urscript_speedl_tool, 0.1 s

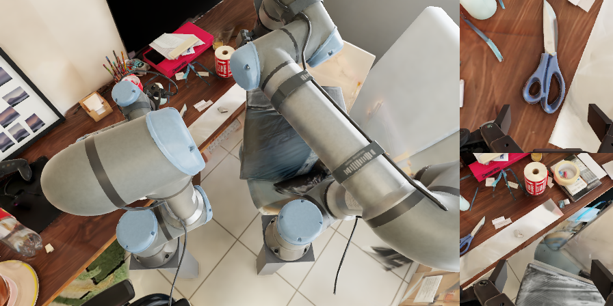R 77 545 654, -12 88 45, 96 -1 26, 88. L -274 882 615, 11 95 30, 96 -2 -29, 84. Camera 971, -1 87 48, 100 1 0

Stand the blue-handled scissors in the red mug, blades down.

speedl(in_tool([0.000, 0.000, 0.000, 0.00, 0.00, 0.00]), a=5) # right
rq_move(0) # right
speedl(in_tool([0.042, -0.002, 0.016, -0.01, 0.01, 0.23]), a=5) # left
rq_move(11) # left
